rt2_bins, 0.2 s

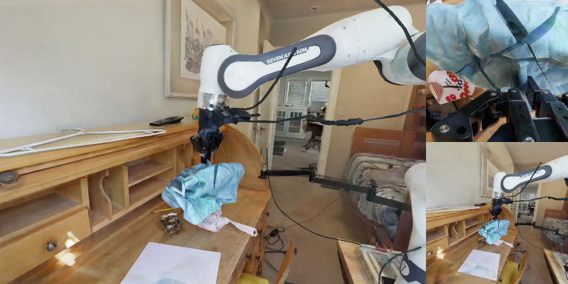R 632 -8 348, 9 -6 -99, 43 90 -1, 9. Camera 403 610 550, 31 -93 -21, -95 -32 3

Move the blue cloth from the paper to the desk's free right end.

0 128 112 131 128 127 119 255
